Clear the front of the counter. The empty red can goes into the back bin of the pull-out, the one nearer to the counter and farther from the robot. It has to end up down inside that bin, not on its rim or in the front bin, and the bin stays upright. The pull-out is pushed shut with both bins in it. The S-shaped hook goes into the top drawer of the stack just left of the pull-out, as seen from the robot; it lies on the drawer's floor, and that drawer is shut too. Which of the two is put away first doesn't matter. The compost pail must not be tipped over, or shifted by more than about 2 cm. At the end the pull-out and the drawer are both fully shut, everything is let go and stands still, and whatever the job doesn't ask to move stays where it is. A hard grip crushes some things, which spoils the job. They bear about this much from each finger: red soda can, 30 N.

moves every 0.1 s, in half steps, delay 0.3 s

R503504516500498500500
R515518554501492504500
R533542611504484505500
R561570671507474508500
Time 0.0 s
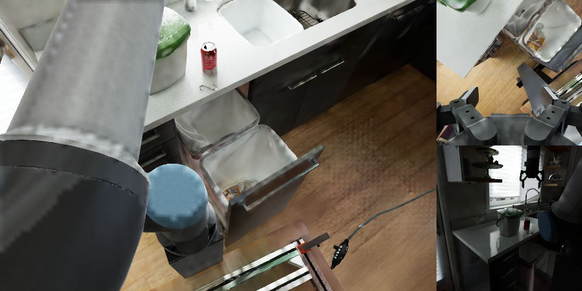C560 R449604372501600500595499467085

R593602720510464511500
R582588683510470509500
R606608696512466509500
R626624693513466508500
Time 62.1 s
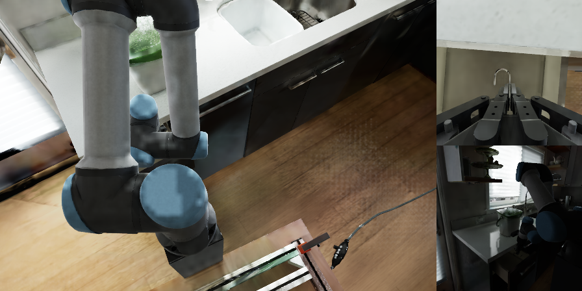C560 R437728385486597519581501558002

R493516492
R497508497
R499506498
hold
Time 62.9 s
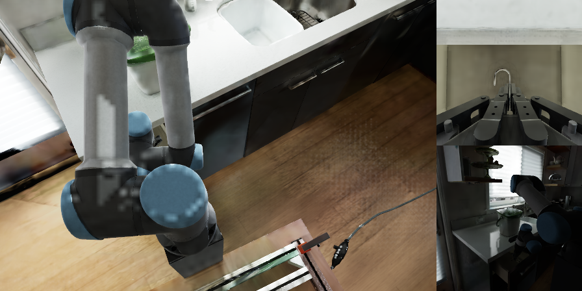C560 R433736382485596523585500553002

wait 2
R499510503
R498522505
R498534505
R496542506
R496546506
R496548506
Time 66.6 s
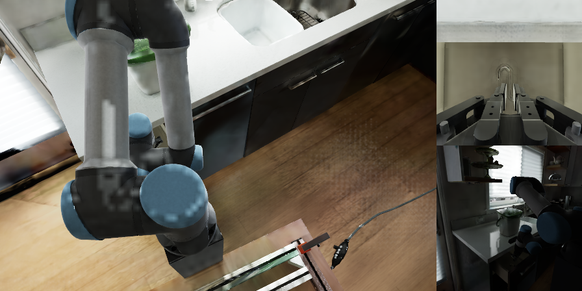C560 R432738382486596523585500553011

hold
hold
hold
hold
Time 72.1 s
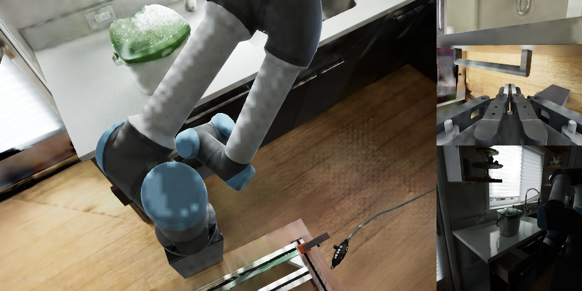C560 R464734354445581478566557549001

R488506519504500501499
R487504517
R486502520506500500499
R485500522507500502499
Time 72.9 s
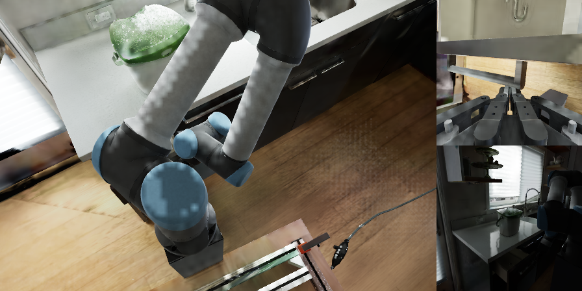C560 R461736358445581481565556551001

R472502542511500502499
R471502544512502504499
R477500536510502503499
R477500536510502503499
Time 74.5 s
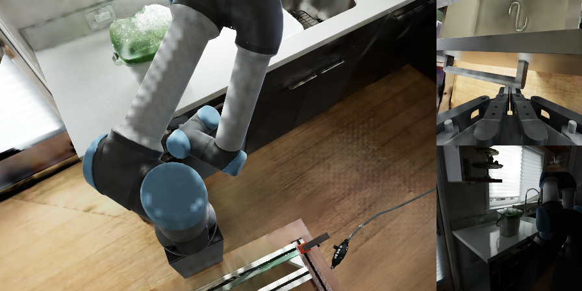C560 R450737376441581496564549559001

R477500536510500503499
R477500536510500503499
R477500536511500502499
R475500538511502502499
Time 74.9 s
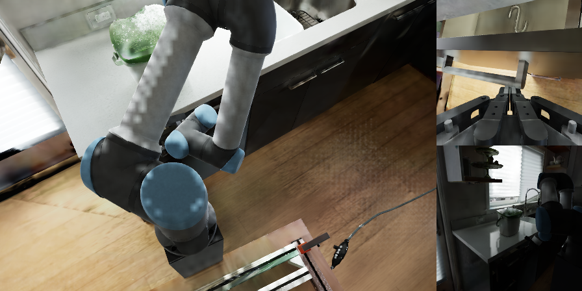C560 R447737381440580499564548561001

R472500542512502504499
R472500542512502504499
R471500544512502504499
R477500536510500503499
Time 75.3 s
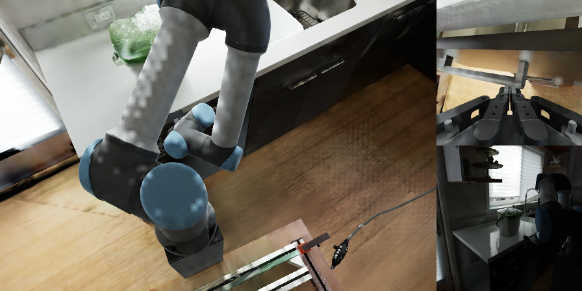C560 R444737385439579504563545563001

R477500531509500501499
R480500528509500501499
R483500523507500502499
R486500520507500502499
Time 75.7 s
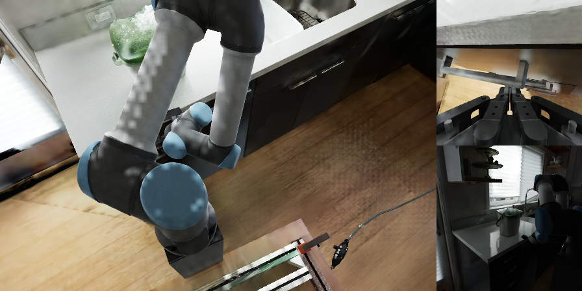C560 R442738390438578507563544564001

R488500515
R489500512
R493500509
R494500506
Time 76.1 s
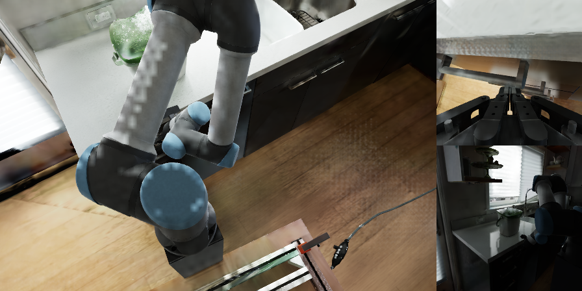C560 R439738393438578510563542566001

R494500506
R496500506
R495498504
R497498503
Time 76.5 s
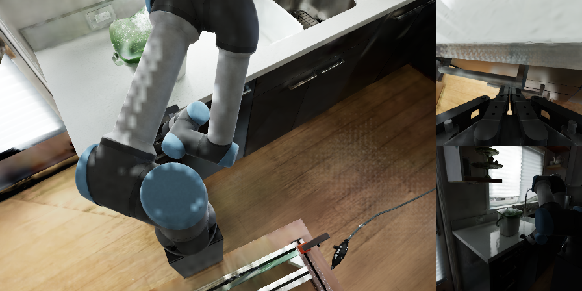C560 R439738394438577511563541566001

R504496492500500500540
R509492482500500500540
R515490471500500500540
R517480471500500500540
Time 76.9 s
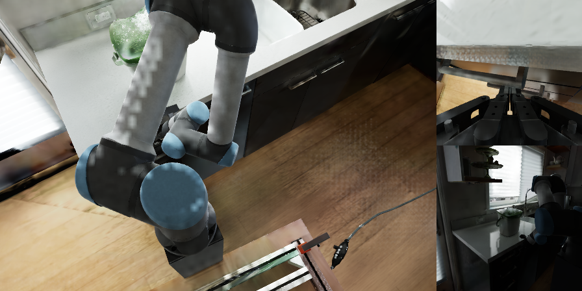C560 R438738395438577511563541566001

R518472472502500499540
R517464475502500499540
R515458478502500499540
R514456480502500499540
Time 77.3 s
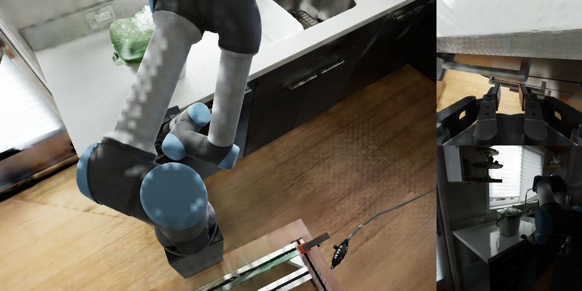C560 R440737392437577511563542566027

R514454480500500500534
R512456481500500500521
R512456481500500500507
R512454481
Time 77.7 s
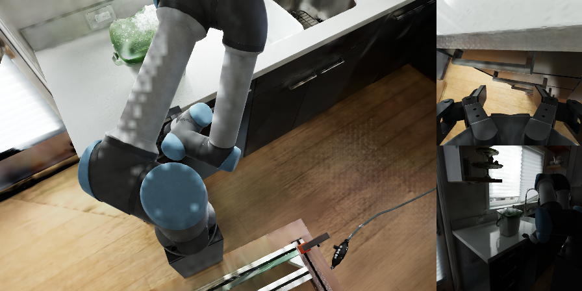C560 R442733389437577511563541566071

R512454481
R514454480
R514454480
R513454478
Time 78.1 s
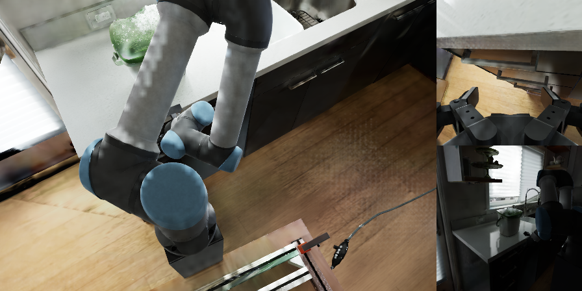C560 R443728387437577511563541566085

R512456481
R509466484
R507476489
R504486494
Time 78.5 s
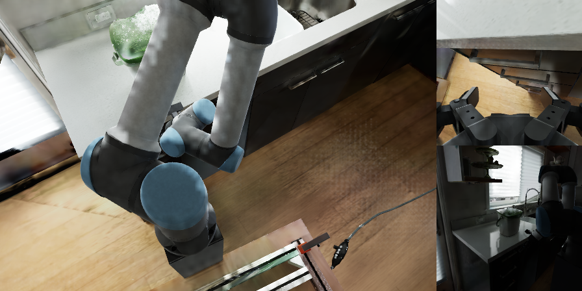C560 R445722385437577511563541566084

R503492497
R502494499
R502496499
hold
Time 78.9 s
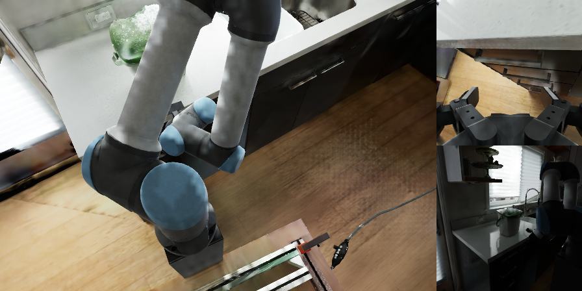C560 R445719383437577511563541566084

hold
hold
hold
hold
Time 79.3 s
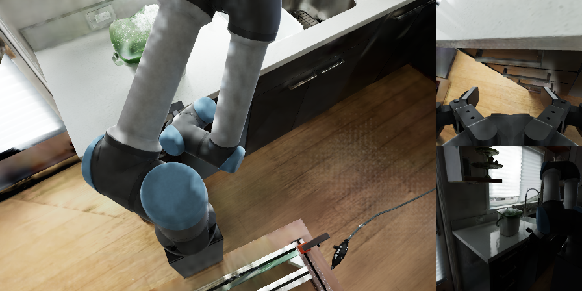C560 R446719383437577511563541566084

hold
R496512506500500500460
R493522511500500500460
R490532514498500501460
R487538517
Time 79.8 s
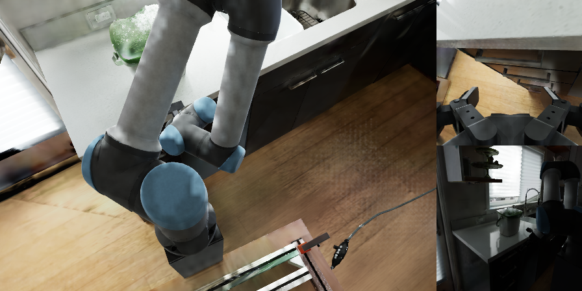C560 R446719383437577511563541566084

R486542520497500499460
R484544521497500499460
R484544521497500499460
R484544521497500499460
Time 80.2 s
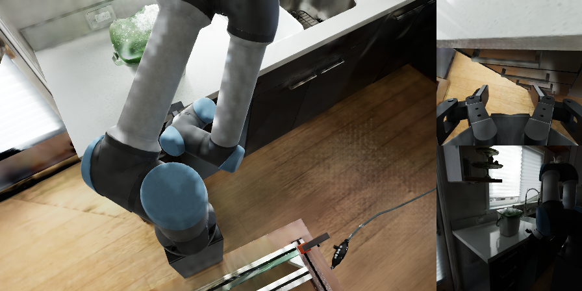C560 R445722385438577511563541566052

R484546521498500501466
R484546521498500501479
R484546521498500501492
R484546521498500501495
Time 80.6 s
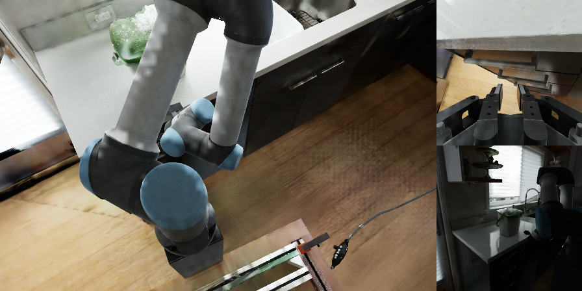C560 R444726387438578511563541566021

R484546521
R486544520
R485538522
R483530523503500501499
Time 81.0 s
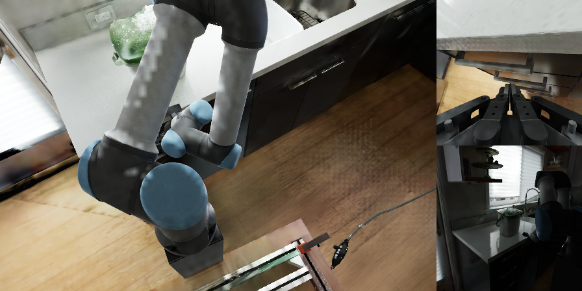C560 R442732390438578510563542565001

R484522521
R485514518
R486510515
R488506513503500501499
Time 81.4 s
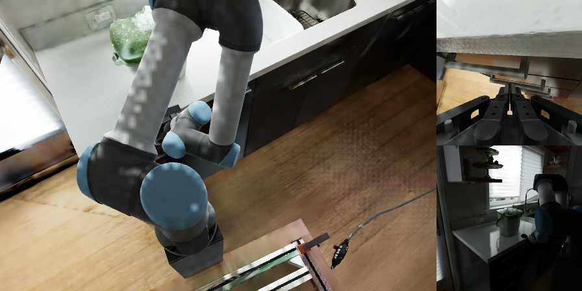C560 R440736392438578510563542565001

R489504510
R490504508
R491504505
R492502507
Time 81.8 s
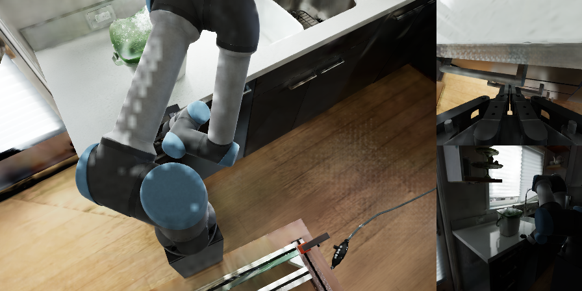C560 R439737395438578511563541566001

R494502506
R500500500
hold
hold
